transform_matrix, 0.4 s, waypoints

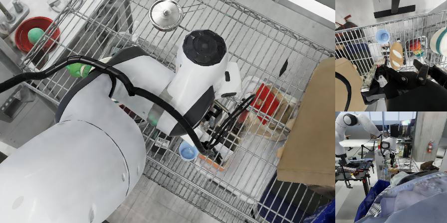R 673 -55 96, 0 1 -100, 10 100 1, 88. Camera 422 -152 953, 24 16 -96, 55 -83 0
matrix: -0.995 0.098 -0.001 0.673 0.098 0.995 0.010 -0.055 0.002 0.009 -1.000 0.096; gripper: 0.088

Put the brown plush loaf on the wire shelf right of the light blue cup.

matrix: -0.997 0.081 -0.005 0.680 0.081 0.997 0.002 -0.063 0.005 0.002 -1.000 0.084
